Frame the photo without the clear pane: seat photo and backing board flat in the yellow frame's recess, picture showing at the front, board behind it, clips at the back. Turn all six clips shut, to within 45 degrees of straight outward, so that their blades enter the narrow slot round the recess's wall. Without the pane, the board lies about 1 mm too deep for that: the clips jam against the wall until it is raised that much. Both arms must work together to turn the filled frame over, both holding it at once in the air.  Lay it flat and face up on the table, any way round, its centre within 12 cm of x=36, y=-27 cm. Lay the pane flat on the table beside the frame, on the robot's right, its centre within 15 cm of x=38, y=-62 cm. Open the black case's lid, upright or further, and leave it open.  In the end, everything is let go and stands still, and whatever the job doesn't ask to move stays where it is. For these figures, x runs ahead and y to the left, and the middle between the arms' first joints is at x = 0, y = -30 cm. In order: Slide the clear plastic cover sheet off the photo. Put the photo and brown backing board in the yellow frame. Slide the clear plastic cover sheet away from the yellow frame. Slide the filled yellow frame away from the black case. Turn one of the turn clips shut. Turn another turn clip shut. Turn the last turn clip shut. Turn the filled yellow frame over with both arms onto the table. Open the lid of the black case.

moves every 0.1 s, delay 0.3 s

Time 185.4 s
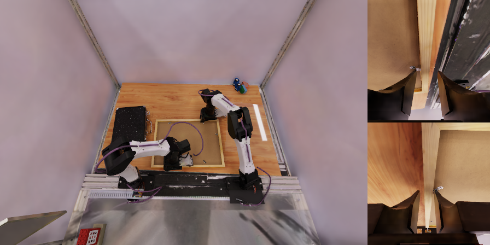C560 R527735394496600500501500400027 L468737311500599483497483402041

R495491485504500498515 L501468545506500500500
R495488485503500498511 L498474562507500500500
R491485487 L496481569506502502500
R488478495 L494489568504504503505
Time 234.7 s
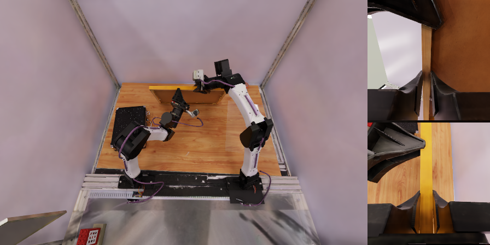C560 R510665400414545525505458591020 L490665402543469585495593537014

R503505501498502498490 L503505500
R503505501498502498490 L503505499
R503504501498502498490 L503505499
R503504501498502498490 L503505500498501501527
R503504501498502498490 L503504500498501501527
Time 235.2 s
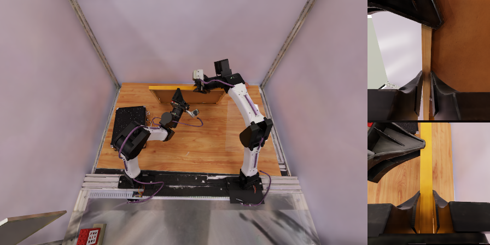C560 R510665400414545525505459591020 L490665402543469585495593537014

R503504501 L503504500498501501525
R503503498498502498490 L497507504497498501500
R503503497498502498490 L491508508497496501500
R503503497498502499490 L491507508497496501500
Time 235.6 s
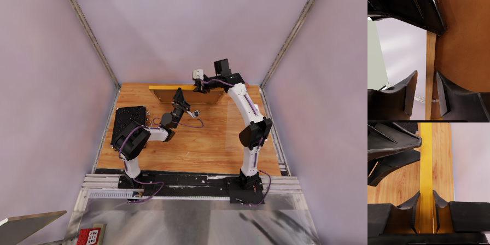C560 R510665401414545525505459591020 L493664400546468582496592538037

R504503497498502499490 L492507507497496501500
R504503498498502499490 L493506506497496500500
R503503497 L495506505497497501500
R503503497 L497510494491498501500
R503503497 L498514483484499501500
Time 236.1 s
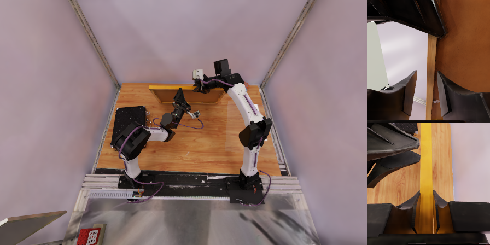C560 R510666401414545525505459591020 L493664400547468582496592538038

R503502498498502499490 L481498472479501501496
R502502498 L466475465478504500500
R501504491501501499490 L450474461476503498491
R501507485504500499490 L445491461472503499493
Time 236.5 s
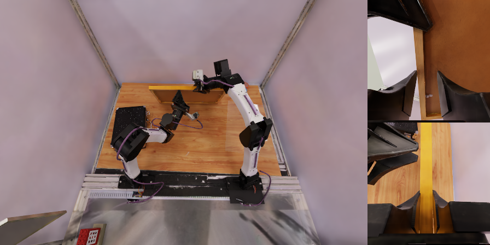C560 R510666400414545525505458591020 L490670399545479587492596528038

R501512478509500499490 L457542472463501504489
R501515474512499499490 L472584484454501508492
R501520471515499500490 L482609492450499510488
R501523470517499500490 L482615492450496510492
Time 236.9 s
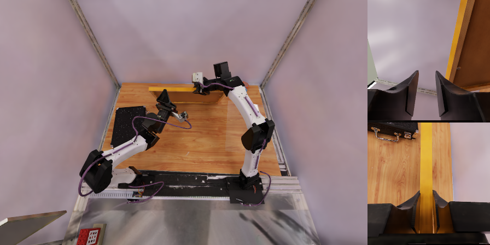C560 R510667398415545527505455589020 L472653385543487589499599515031

R500529468519499501490 L475603484453492507489
R499533468519498501490 L469589477457488505493
R499537469519498501490 L460576470459483504490
R498540470518499501490 L454566466461478503493
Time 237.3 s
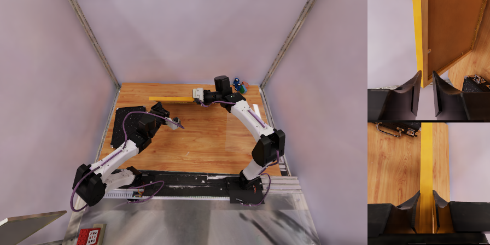C560 R510674386415541533503441581020 L463677382538528588492596474020

R497543471517499501490 L448550461465473504493
R497545472516499502490 L445534459469469504500
R497546475514499502490 L443516458475465505493
R496547476513499503490 L441506458478461507495
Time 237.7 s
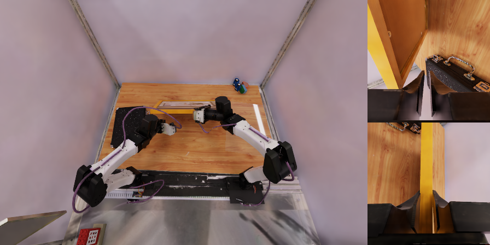C560 R511687374415534540501425566020 L451701372522563575494577437009

R495543479510499503490 L440492460484458509500
R493538482507498505490 L440481462489457511500
R492531486502498506477 L443467468498457512500
R490524487500497508476 L446456474505457514500
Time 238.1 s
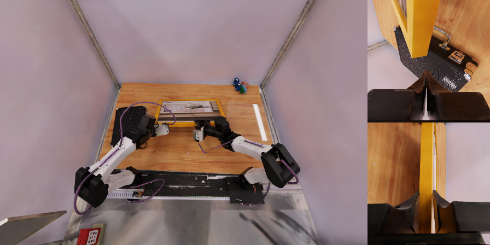C560 R512705365416530546499416554023 L435707360497580560514560421000

R488518489498497508475 L453447483513459515500
R487517490496496509474 L457441490518460515500
R487514491494496509490 L469456493515471512500
R486511491493495509490 L479471495510482509500
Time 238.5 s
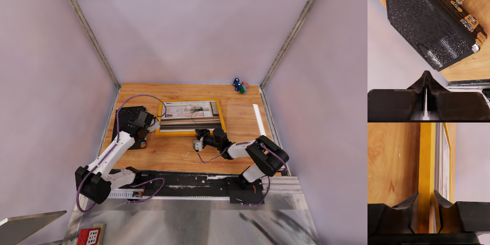C560 R514723360419533548498416554026 L420698352467579551539561431000

R485505492493494509490 L488485495504491507500
R485504492492494509490 L493490497501495505500
R486501492492494509490 L496491499501497504500
R486499491492494509490 L497492500500498503500
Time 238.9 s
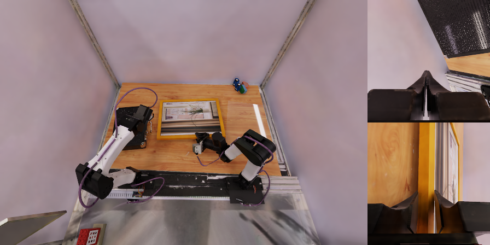C560 R514731359420534549498417556028 L413688350447569549549572451000

R486497490491494508490 L498492501501499503500
R486497490491494508490 L499494501
R486497490491494508490 L499497500
R487496491491494508490
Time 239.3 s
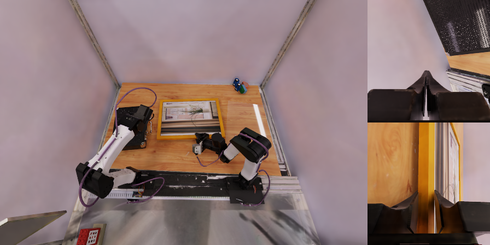C560 R514733359419533549499417555028 L411687350444568548549574453000

R487496491492494508490
R487497491492494507490
R487498490493494506490
R489499490494494505490
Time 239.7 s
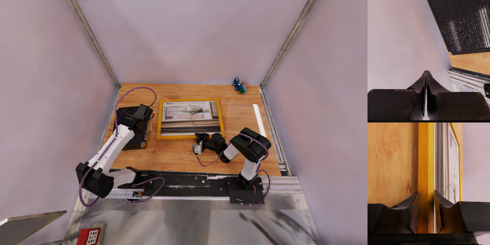C560 R514732359419533549500417556028 L411686350442566548548575454000

R492501491495494503490
R494502491496494502490
R495503491497494501490
R495502492499495500490
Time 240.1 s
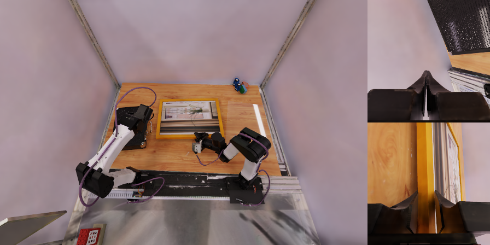C560 R512731359418531548504419559028 L411686350442566548548575454000

R495502493500495500490
R496502494500496499490
R497502495500496499490
R498501496501497499490
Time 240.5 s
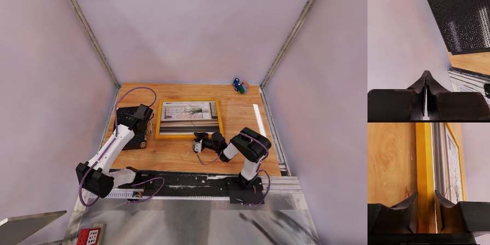C560 R512731359417530546506421561029 L411686350442566548548575454000

R499501497
hold
hold
hold
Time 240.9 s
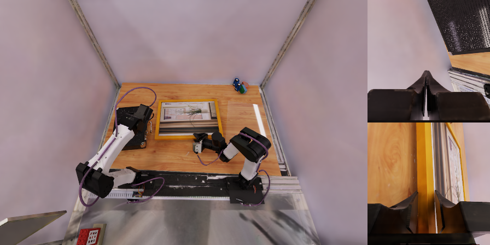C560 R511731358415530544504422562029 L411686350442566548548575454000

hold
R501498502502500499514
R501495505502500499514
R500494501502501499513
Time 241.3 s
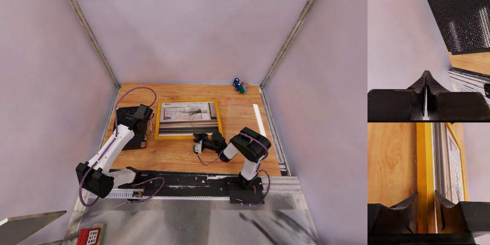C560 R511731357415530543504422562029 L411686350442566548548575454000

R502488503506503500500
R504488500507505499500
R505489498507505499500
R508486499508507498500 L510505512
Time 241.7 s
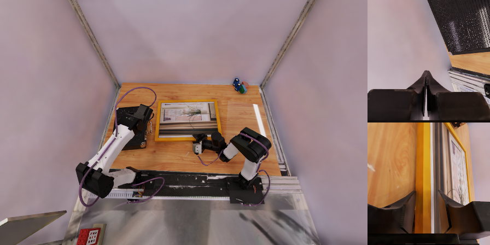C560 R510733355413532538501425566041 L411685350442566548548575454000

R510483503510509498500 L518509523
R511482507511510498500 L523511529
R519470510512511499500 L527513535
R527459514514512500500 L527512535503498498500
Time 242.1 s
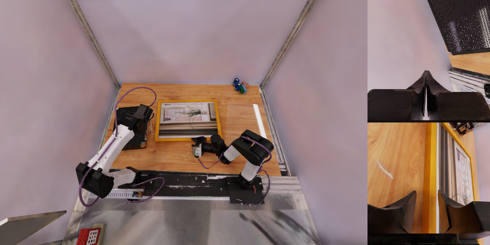C560 R508733348411534532497428569041 L411686350442566548547575454000

R530453516515513500500 L525510533504498498500
R532446522516513502500 L526513533504498498500
R536449525514513501500 L526515533504498499500
R538458525512513499500 L525514531504498499500
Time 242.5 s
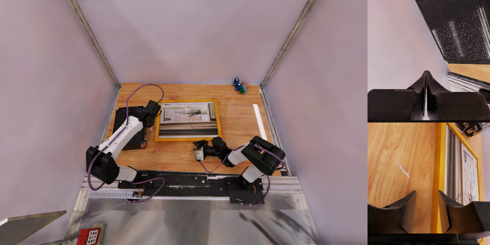C560 R511730341412537528494431572042 L419690360443567546546573450000

R538459524509514499500 L525517532504498499500
R537459524506515498500 L525518532504498499500
R534457527506516498500 L523517530504498500500
R533454528505518499500 L524520531504498500500
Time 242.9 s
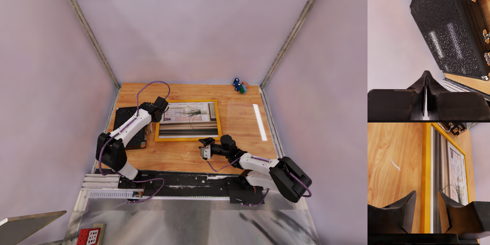C560 R519719340412535533500431573042 L426696369443568546547573451000

R532459526503519499500 L524523530503498500500
R531465526503518499500 L521521528503498500500
R530465527504519499500 L521524527503498500500
R528465528505519499500 L519524524504498500500
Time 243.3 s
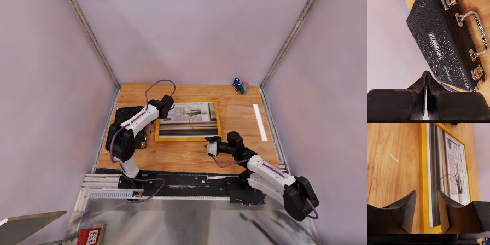C560 R527712340415539536505439579042 L433702378443568546548573451000

R526464528507518499500 L518523522504498500500
R522464530510516499500 L515519517504499501500
R524464531510517499500 L510510511503499501500
R524464531510517499500 L506503506503499501500
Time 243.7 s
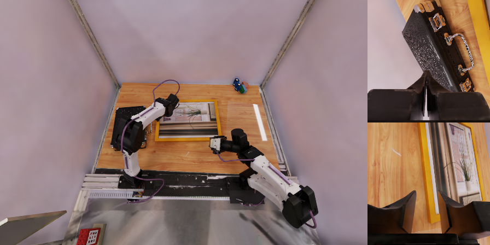C560 R533710339419546538513451586042 L438710385443568546548573451000

R525462532510517498500 L503499504503498501500
R522463532513515498500 L502499503503498501500
R520465531513514498500 L502500503503498501500
R520468531514514497500 L502500502502499502500
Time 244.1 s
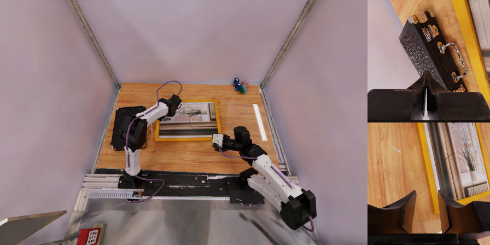C560 R537708339423550540521461590042 L441714388444568547548573451000

R521468532514514497500 L502500502
R521466533514514497500
R522466534514514496500
R519468533516512496500
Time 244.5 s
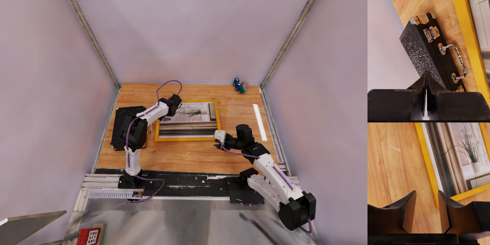C560 R539706339425553541528469591042 L441714389443567547549574453000

R517471532518510496500
R515473532519509495500
R514472533521508495500
R514472533521508495500
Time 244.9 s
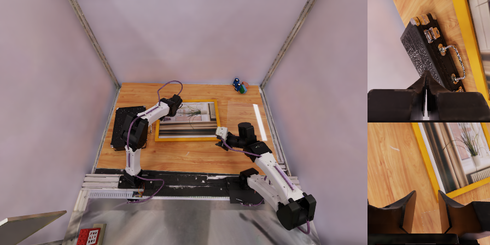C560 R542704339428555542533474591042 L442714389442566548548575454000

R513471534522508495500
R513473533521507495500
R511478530519506495500
R509483525516506496500
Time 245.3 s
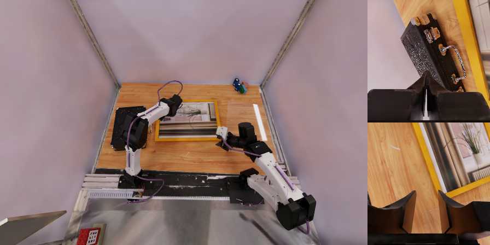C560 R542704339428555542534475591042 L442714389442566548548575454000

R507488518512505497500
R505492512508504498500
R502496507504502499500
R501500503
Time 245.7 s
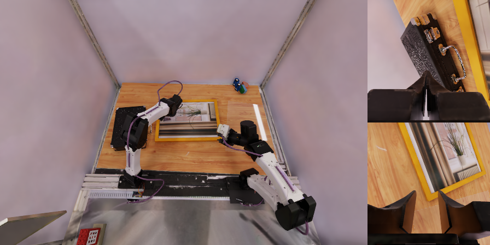C560 R544699344432552551537464586042 L442714389442566548548575454000

R499502500
R499502498
R499502498
R499502498
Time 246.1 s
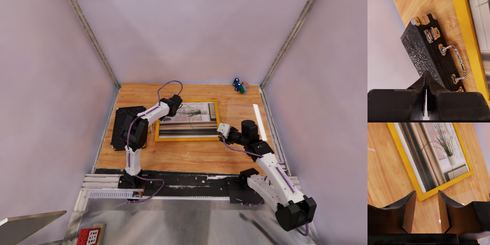C560 R545697347434549557538457582042 L442714389442566548548575454000

R499503498
R499502498
R499501498
R499502498
R499502498
R499502498 L497515497501498500500
R499501498 L493529493501497501500
R499501498 L493530493501497501500
R499501498 L489540491502496502500
R499501498 L488540494504495502500
R499502498 L488535495506494502500
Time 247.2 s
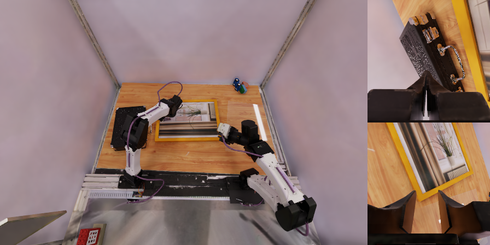C560 R545697347434549557538457582042 L441715389442566548548575454000

R500501498 L486532498506494503500
R500501499 L484525500507493503500
L482522500507493503500
L481520500506493503500
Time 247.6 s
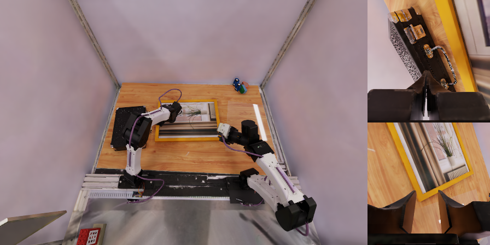C560 R545697347434549557538457582042 L439726385439565545546575454000

L483518499505494502500
L487513498504495502500
L487510497504496501500
L486508497503497501500
